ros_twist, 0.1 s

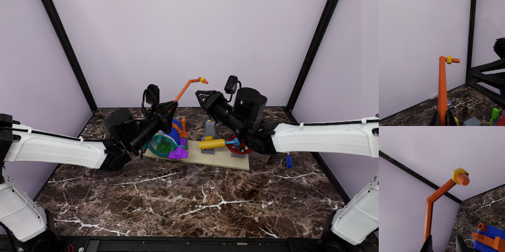R 357 -45 317, 79 61 7, 38 -40 -83, 24. L 333 43 298, 78 -60 19, -62 -79 2, 9. Camera -173 -25 634, 76 3 -65, 2 -100 -2

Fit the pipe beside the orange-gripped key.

right_twist: {linear: {x: 0.047, y: -0.093, z: -0.058}, angular: {x: -0.54, y: -0.05, z: 0.09}}
right_gripper: {position: 0.024}
left_twist: {linear: {x: 0.000, y: 0.000, z: 0.000}, angular: {x: 0.00, y: 0.00, z: 0.00}}
left_gripper: {position: 0.000}
